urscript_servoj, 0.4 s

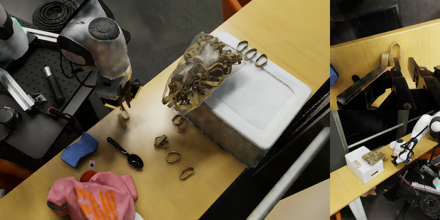R joints 2 22 -2 -140 -7 165 38, 496 8 53, 6 -3 -100, 50 86 0, 20. Camera 821 -320 900, -21 40 -89, 87 49 1
servoj([0.0433, 0.3785, -0.0291, -2.4401, -0.1142, 2.8847, 0.6550])
rq_move(199)

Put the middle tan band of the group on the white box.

servoj([0.0660, 0.4137, -0.0460, -2.4178, -0.1289, 2.9023, 0.6800])
rq_move(200)
